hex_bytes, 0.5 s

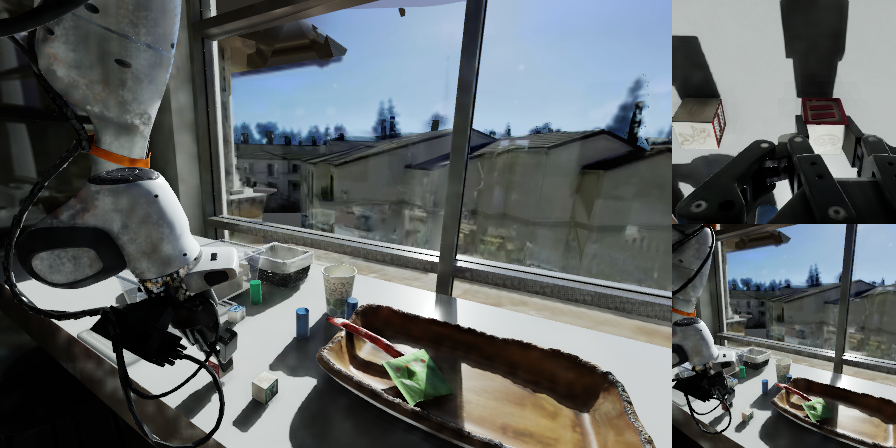R -197 352 451, 18 95 27, -87 2 50, 30. Camera 389, 1 22 98, 100 -2 0

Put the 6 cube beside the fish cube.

8047FA8057F47F87FCFFE
